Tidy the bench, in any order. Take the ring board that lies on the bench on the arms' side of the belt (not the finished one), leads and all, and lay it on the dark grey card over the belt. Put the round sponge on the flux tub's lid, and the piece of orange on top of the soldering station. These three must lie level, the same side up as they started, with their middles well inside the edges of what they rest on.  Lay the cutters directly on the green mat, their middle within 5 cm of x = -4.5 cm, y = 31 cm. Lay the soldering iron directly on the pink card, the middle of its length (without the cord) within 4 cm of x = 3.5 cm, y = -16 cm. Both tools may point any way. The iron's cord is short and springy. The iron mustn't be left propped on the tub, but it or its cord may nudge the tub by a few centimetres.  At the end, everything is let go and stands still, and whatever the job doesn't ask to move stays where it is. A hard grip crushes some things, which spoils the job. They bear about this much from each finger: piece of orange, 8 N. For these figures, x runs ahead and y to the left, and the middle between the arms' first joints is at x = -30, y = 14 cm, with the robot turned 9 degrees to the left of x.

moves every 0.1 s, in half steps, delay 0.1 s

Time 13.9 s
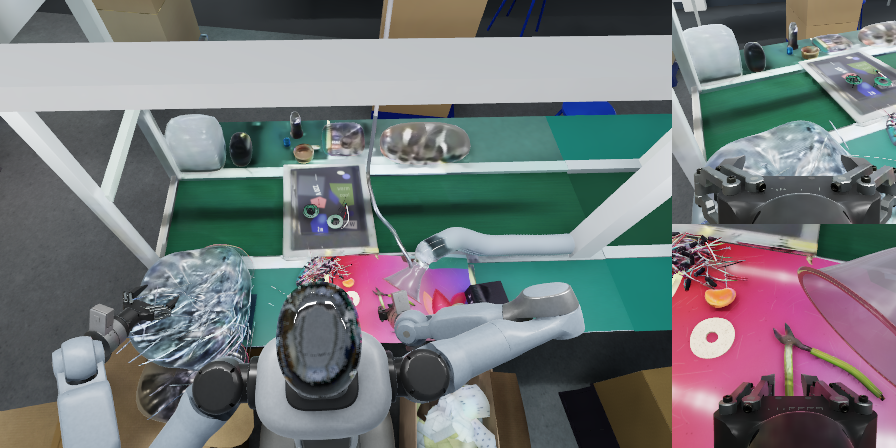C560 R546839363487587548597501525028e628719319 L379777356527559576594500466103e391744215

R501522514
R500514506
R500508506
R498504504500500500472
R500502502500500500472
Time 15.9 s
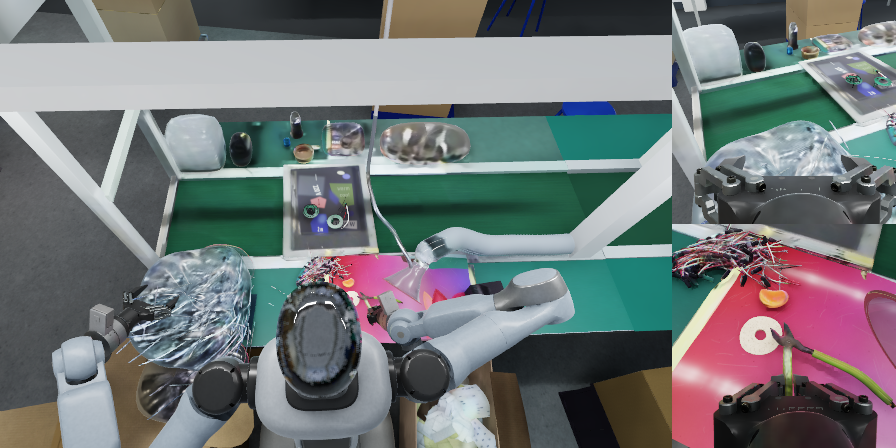C560 R529833357473587541585501553010e622717329 L379777356527559576594500466103e391744215

R407488483500442502491
R407492487502442502491e457488558
R409494491504442502491e449490563
R409496489502442502491
R409496489502442500491
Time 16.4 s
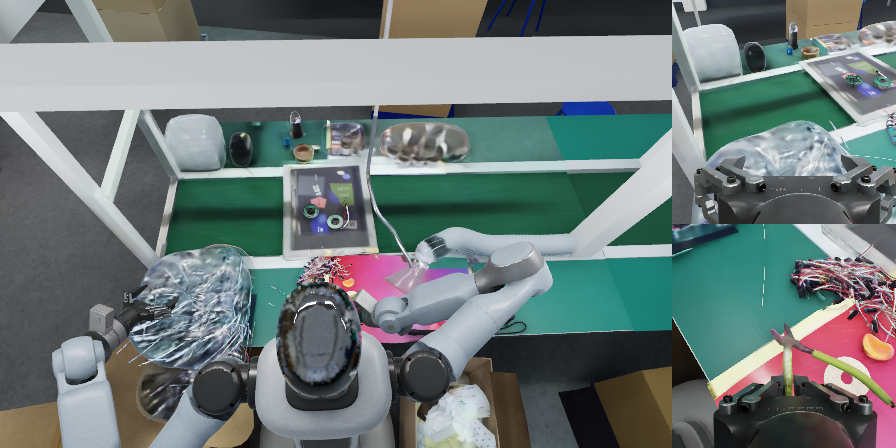C560 R504832351454586520546504589010e610713345 L379777356527559576594500466103e391744215

R409498493504442500491
R411500491504442502491
R415502492504442500491e415492559
R416502494506444500491e409494555
R417506492506444500491
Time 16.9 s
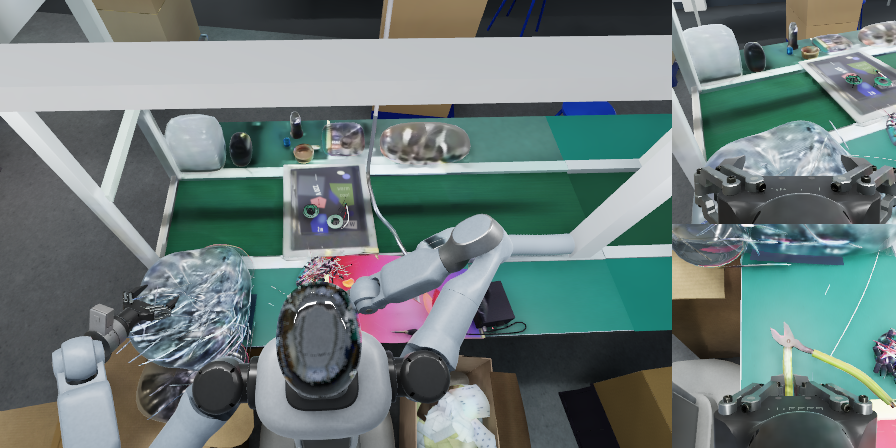C560 R482832346449586495494502600010e588709361 L379777356527559576594500466103e391744215

R421510490504442500491
R428514496504446500491
R432518502504448498491
R454530502504464498491e439536519
R470540508504480500491e477556511
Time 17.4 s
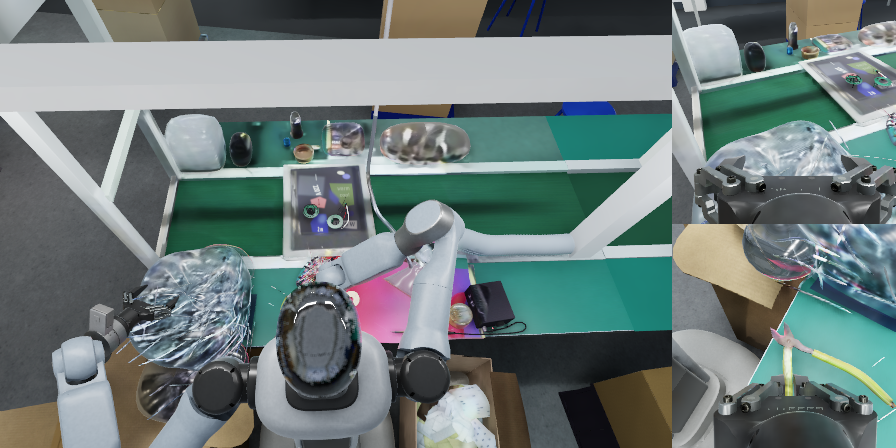C560 R465836342458587474449500586010e565709370 L379777356527559576594500466103e391744215

R490542501500494500491
R492532502
R498516504500500500516
R500508502500500500516e508516500
R498502502500500500513e510512499
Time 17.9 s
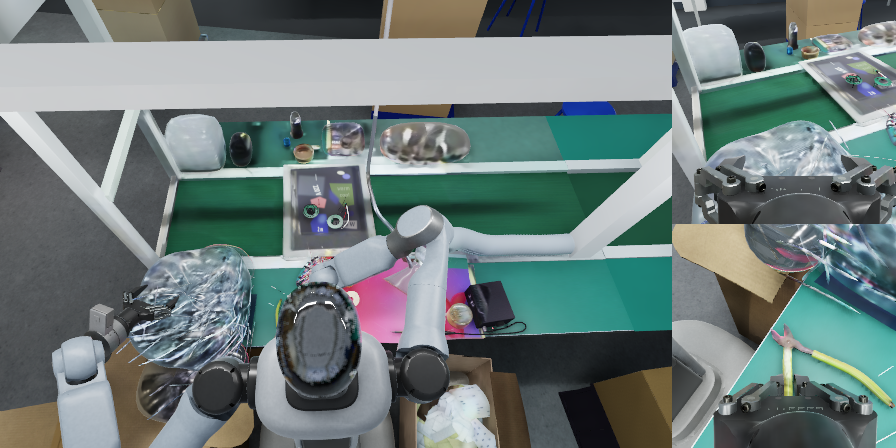C560 R464842342458587473446501584021e563717371 L379777356527559576594500466103e391744215

hold
hold
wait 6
R513478509
R525456517
R554444543504504494516
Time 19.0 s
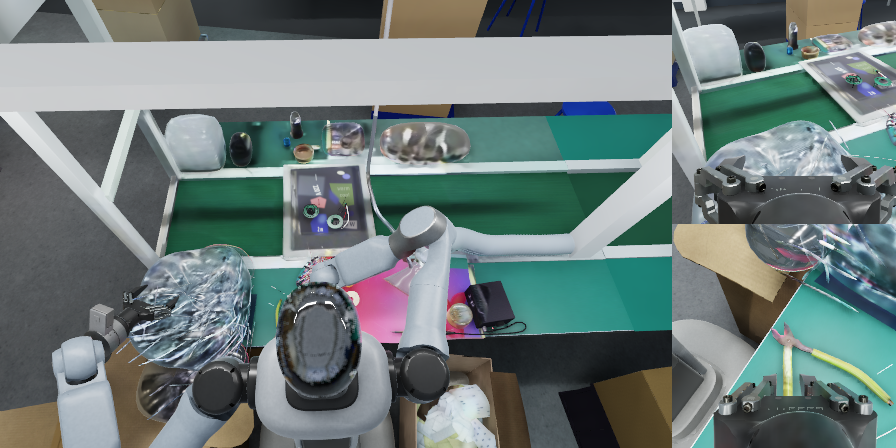C560 R466839344459587473447501585025e567715370 L379777356527559576594500466103e391744215

R577444558507508488516e573444472
R598458577509512483511e576448468
R600470579509514483500
R606484583509514482500
R610490582509514482500
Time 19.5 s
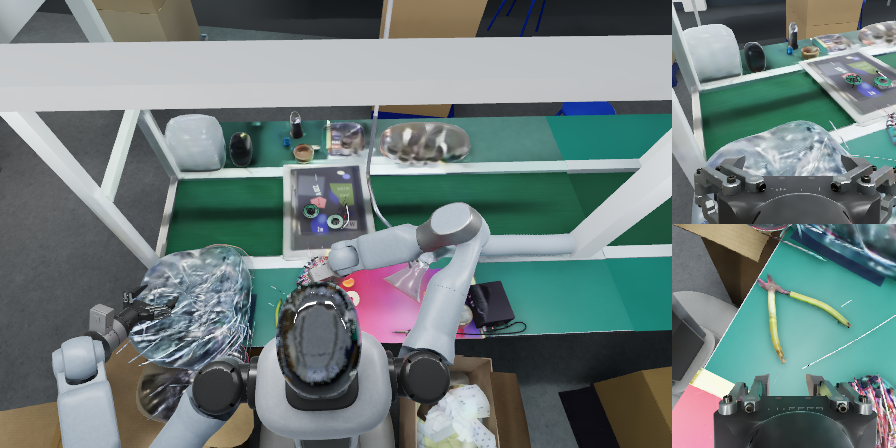C560 R489830362469594483455502589040e581702364 L379777356527559576594500466103e391744215

R609496584509514482500
R606498583509514482500
R592500571507512486500
R577500560505510488500
R554500541504508492500
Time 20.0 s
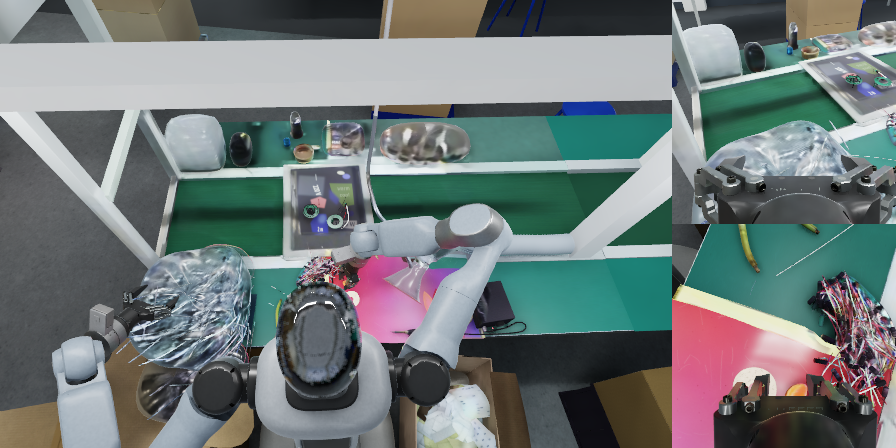C560 R514830381482598492465501594040e588696358 L379777356527559576594500466103e391744215

R538498528504506494500
R521500511
R508500504
hold
hold
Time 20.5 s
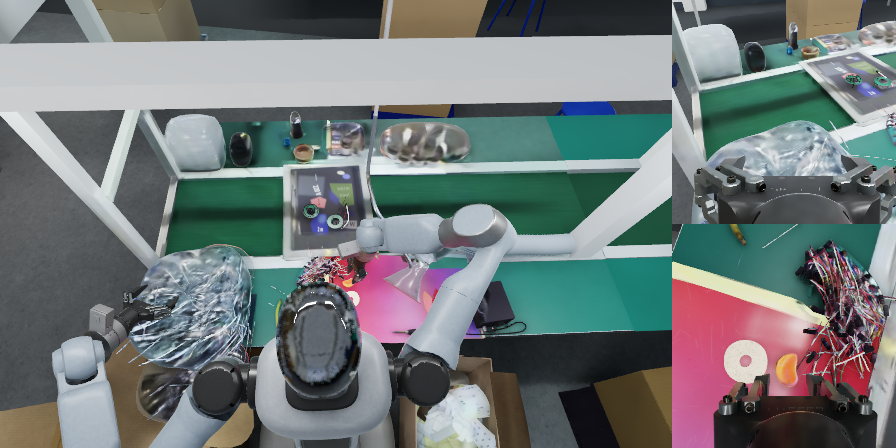C560 R518830384484599494468501595040e589695358 L379777356527559576594500466103e391744215

hold
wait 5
R498518498
R496536496
R494550494
R492550494
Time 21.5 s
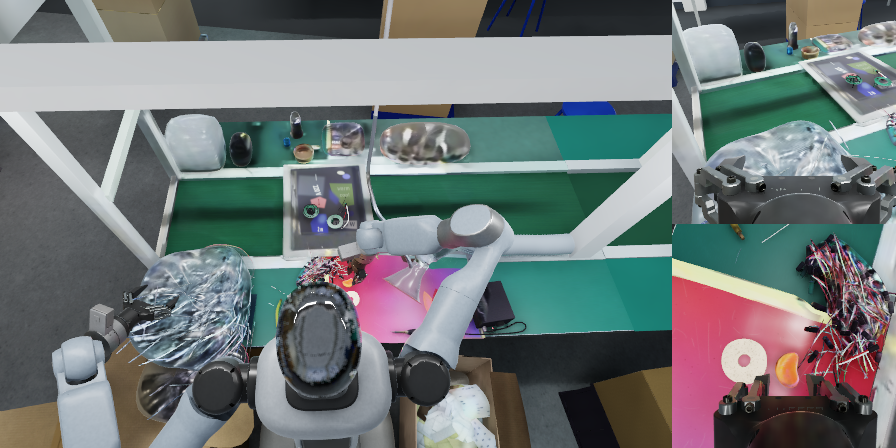C560 R518835384484599494468501595040e588697359 L379777356527559576594500466103e391744215

R492542496
R494532496
R496516500500500500495
R498506500500500500495
R498506498500500500495
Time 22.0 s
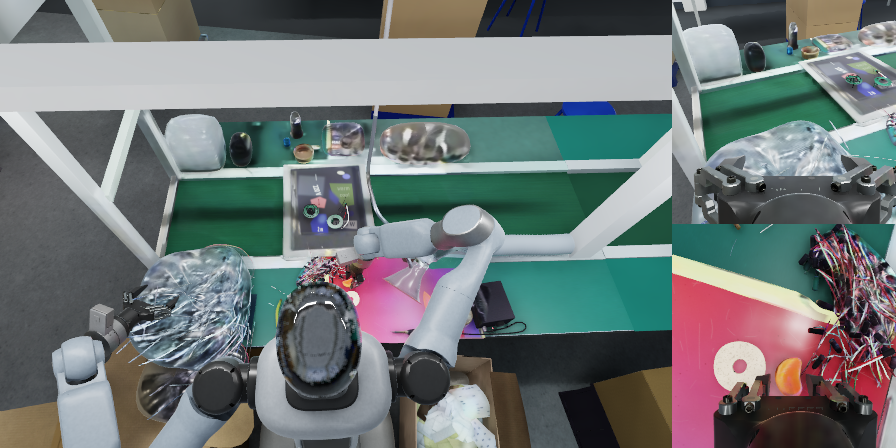C560 R516841384484599494468500595036e586702361 L379777356527559576594500466103e391744215

R500506496500500500495
R500504496498500500495
R500504494498500500495
R502504492498500500495
R502504492498500500495
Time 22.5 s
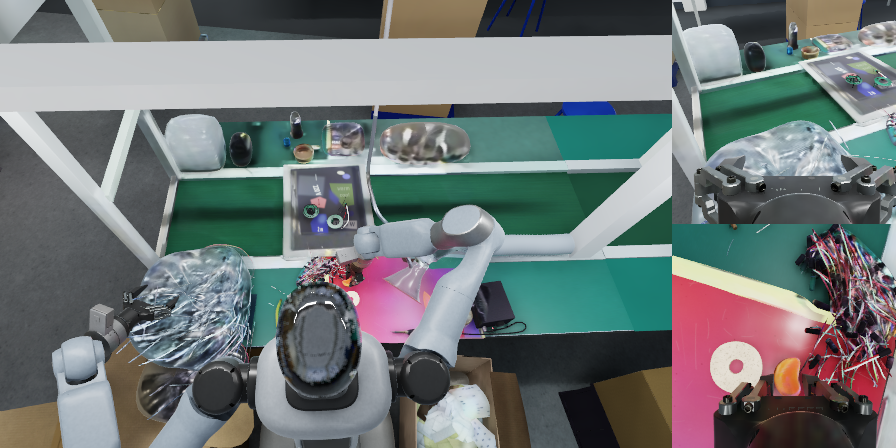C560 R516841385484599495468500595029e586702361 L379777356527559576594500466103e391744215

R502504492498500500495
R502504492
R502504492
R502504492
R502504492
R502486492
R502470492
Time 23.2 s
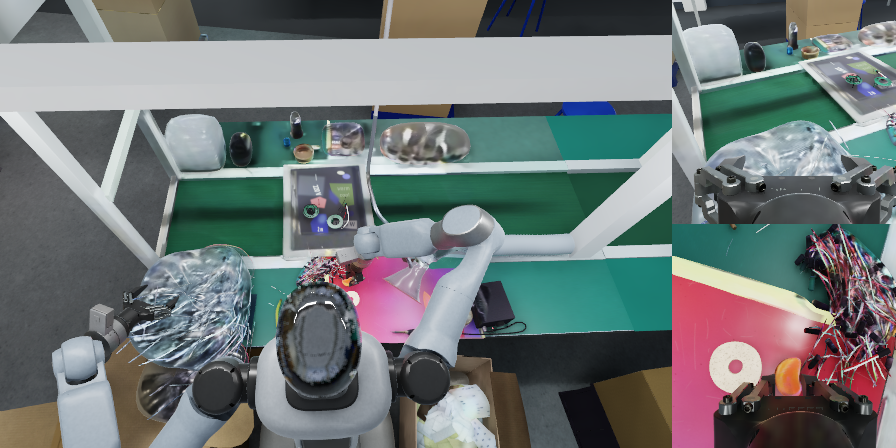C560 R517841383484598493468501595027e586701361 L379777356527559576594500466103e391744215

R498462502
R496464508
R494476504e496478494
R494486506e494484498
R498494506
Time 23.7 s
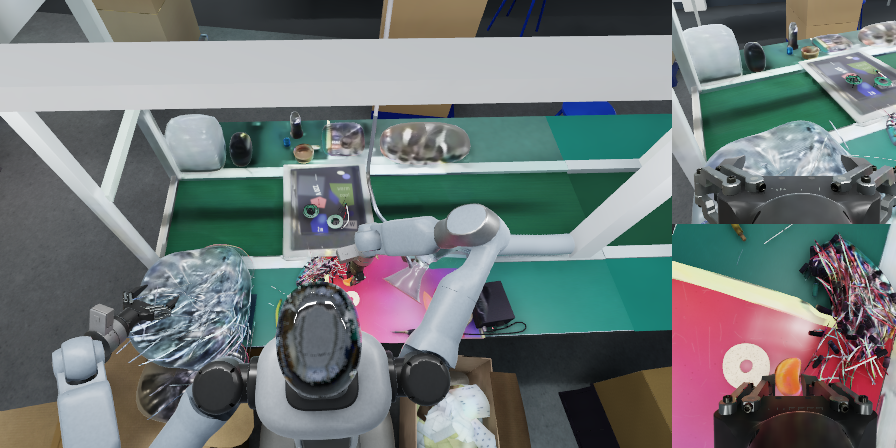C560 R517835383484598493468501595027e587697360 L379777356527559576594500466103e391744215

R498496506
R496494506
R496494506
R498496506
R498498502
hold
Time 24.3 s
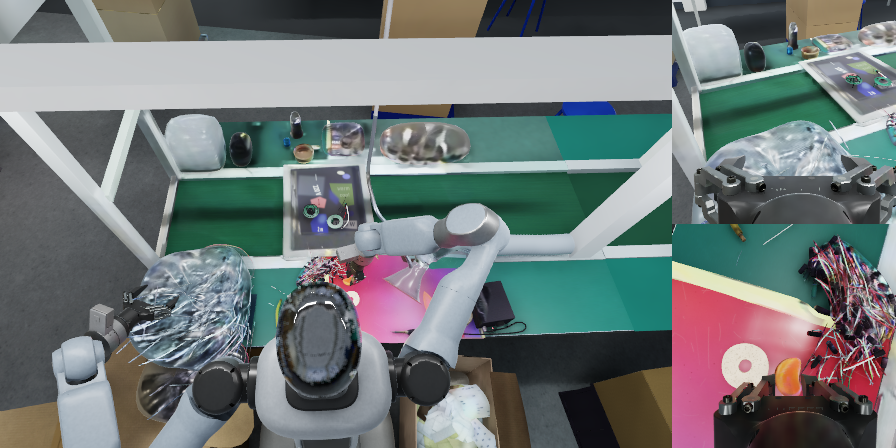C560 R517835383484598494468501595027e589695358 L379777356527559576594500466103e391744215

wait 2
R512478499500504500500
R526456495498506500500
R548426492498512500500
R560406489498516500500
R565396487500518500500
R567396484500518500500
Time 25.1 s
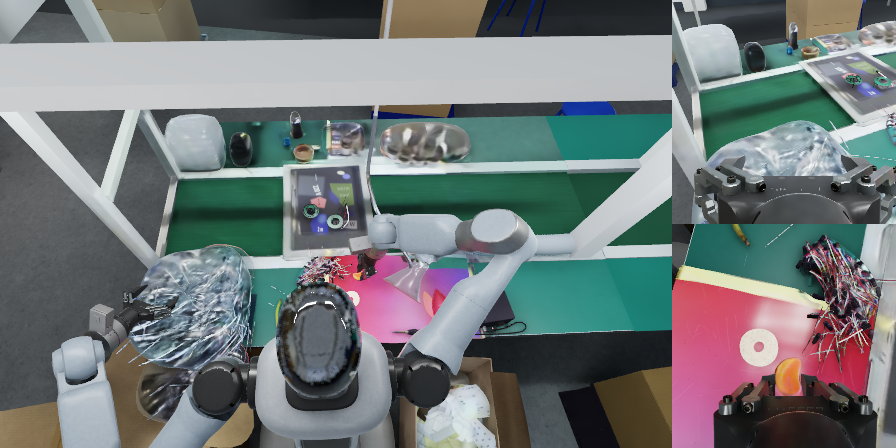C560 R528816382483598495479502598027e599686345 L379777356527559576594500466103e391744215

R575404476498518500500
R583408476500520500500e558458389
R595424471500524498500e560470381
R602436467500524498500
R612460468498526500500
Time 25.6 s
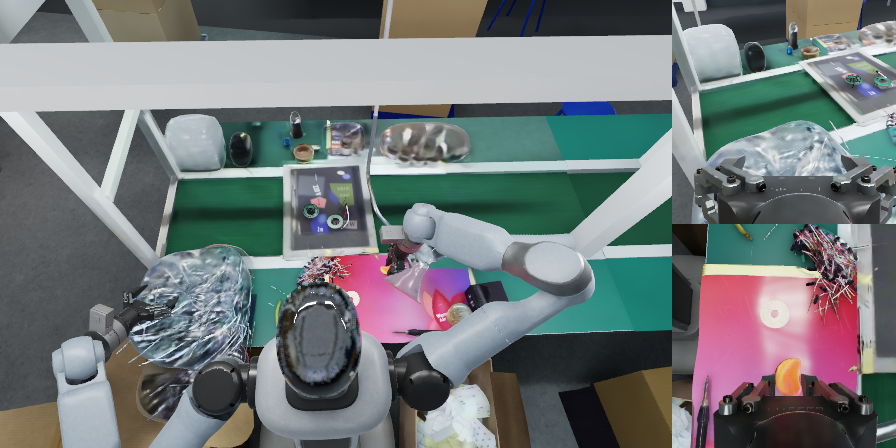C560 R551794375483599497498503600027e615678318 L379777356527559576594500466103e391744215

R617476472498528500500
R621496476498528500500e537524402
R623508482498528500500e524516415
R627522485498528498500
R624530488500528498500
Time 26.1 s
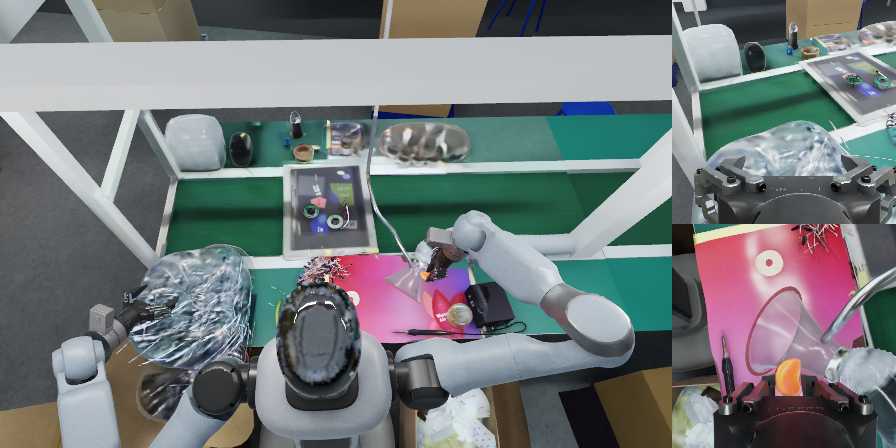C560 R582794369483599499522505597027e625683294 L379777356527559576594500466103e391744215

R622536488500528498500
R622538490500528498500
R624544488502530498500
R621546484502530500500
R621548482502530500500
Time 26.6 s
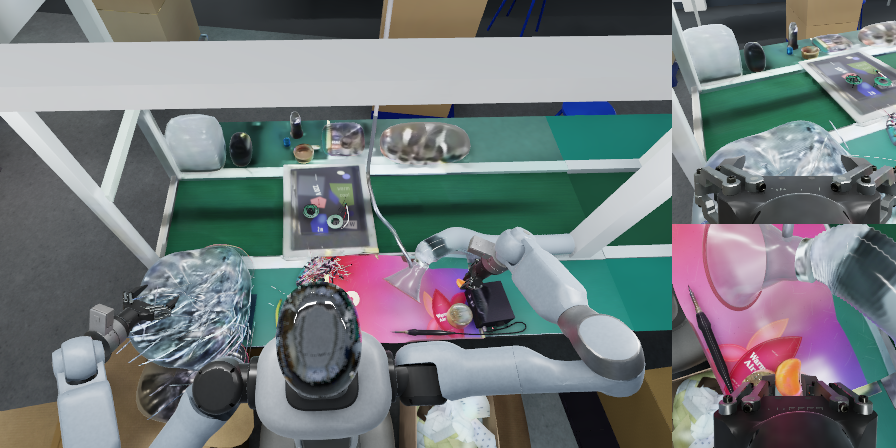C560 R612804366484599504546504589027e627686285 L379777356527559576594500466103e391744215

R623550484502530498500
R611552480502528498500
R599552483504526498500e504512506
R563552489502518498500
R535556488500510500500
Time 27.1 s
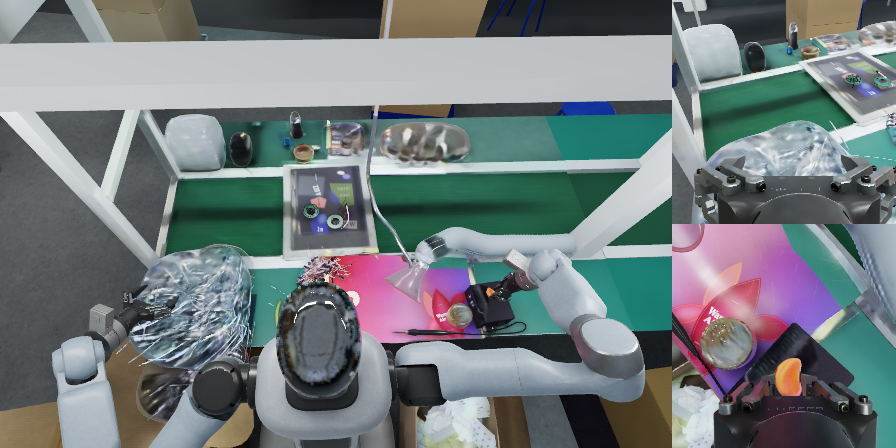C560 R637817363487599511564500577027e628688284 L379777356527559576594500466103e391744215

R510548491
R506538494
R502518498500500498514
R502508498500500498514
R502502496498500500510
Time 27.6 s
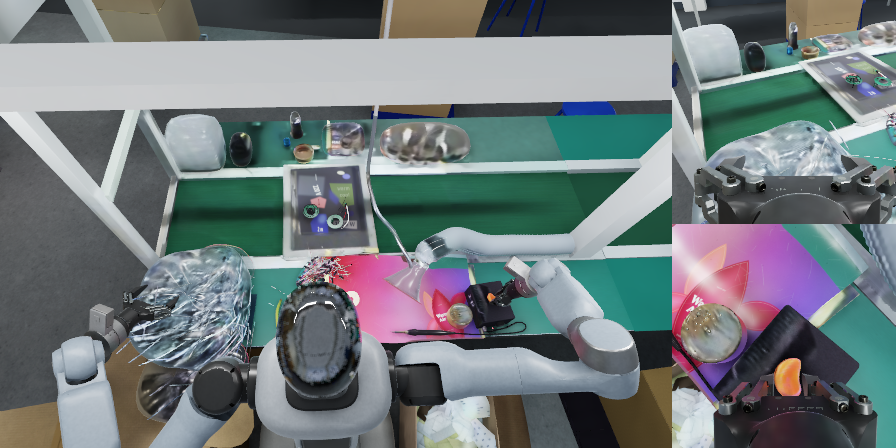C560 R638824363487598511566500575038e630693285 L379777356527559576594500466103e391744215

R500502496
hold
hold
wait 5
R502476496
R502450492
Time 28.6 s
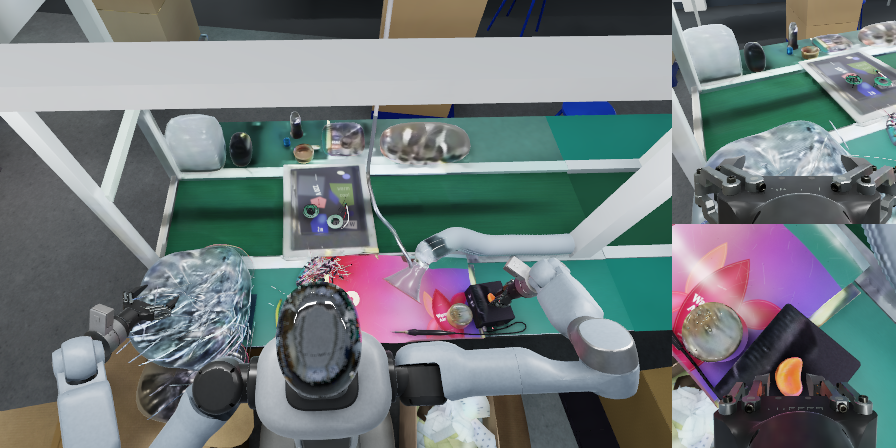C560 R637823361486599510566502575040e629691285 L379777356527559576594500466103e391744215

R465452480502480502500
R422472466504462506500
R387500452503456510500
R379514450503456510500
R371530449503458512500
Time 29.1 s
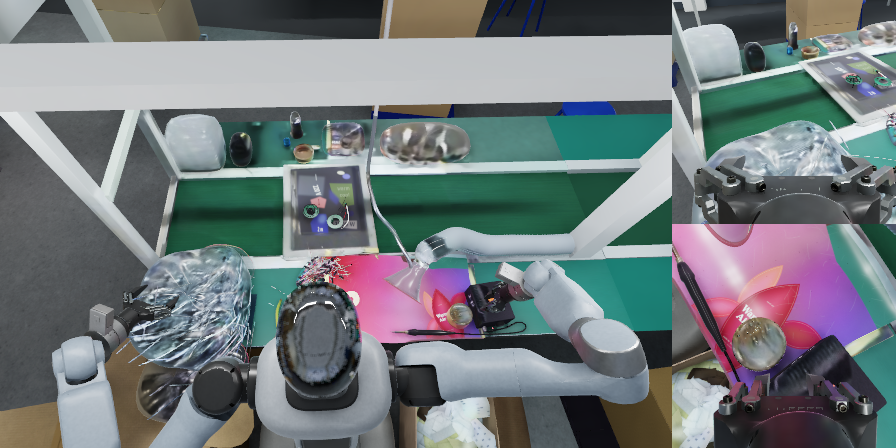C560 R619818354479597508541501591040e626683283 L379777356527559576594500466103e391744215

R373534449503460512500
R381536448501464512500e503504516
R385540450501466512500e507512522
R406534459503472510500
R418528466503476510500
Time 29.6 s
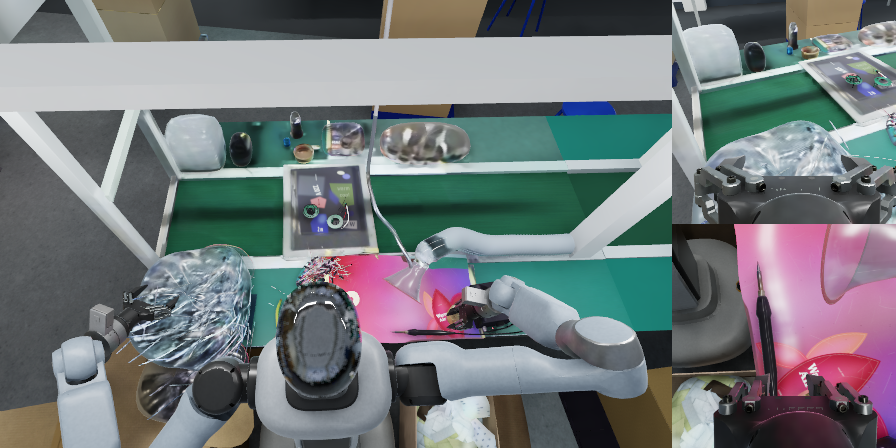C560 R591827342469595502510501599040e626684285 L379777356527559576594500466103e391744215

R447518477500484506500
R463512484500490504500
R486504495
R492502498
hold
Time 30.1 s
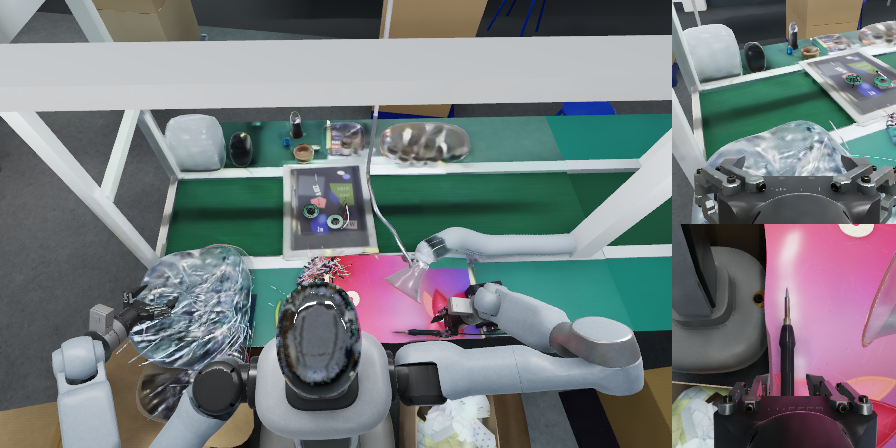C560 R584830339466594500501501600040e628688286 L379777356527559576594500466103e391744215

hold
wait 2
R494518502
R488538503
R484548501
R486546501
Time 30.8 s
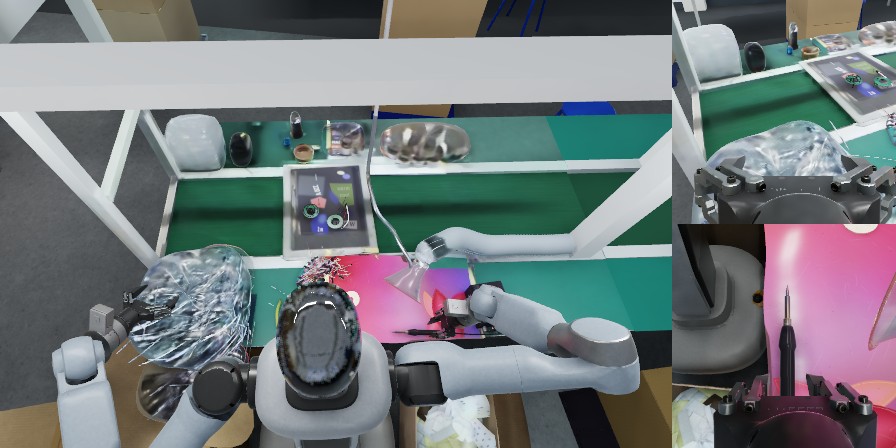C560 R581836339466594500501501600040e630693287 L379777356527559576594500466103e391744215

R490536501
R492528500
R498514504500500502460
R500504502500500502460
R504500502500502500472
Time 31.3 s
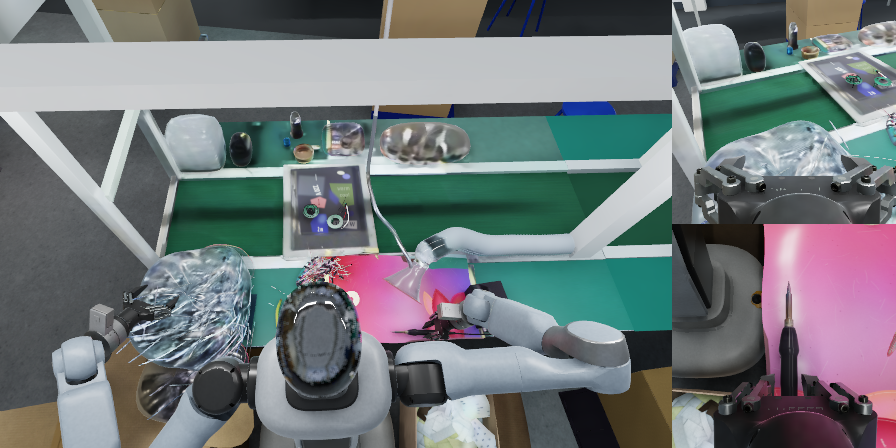C560 R579842339466594500501501600018e632701288 L379777356527559576594500466103e391744215

R500500500500502500483
R502500500500500500483
R502500498500500500483
hold
hold
